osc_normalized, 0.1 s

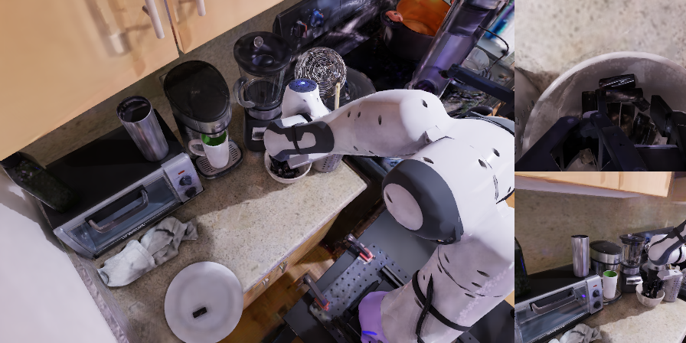R 493 -116 56, -10 12 -99, 36 93 8, 46. Camera 202 303 1006, 33 -32 -89, -70 -72 0

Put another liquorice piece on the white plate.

[0.001, 0.003, 0.000, 0.000, 0.000, 0.000, -0.05]
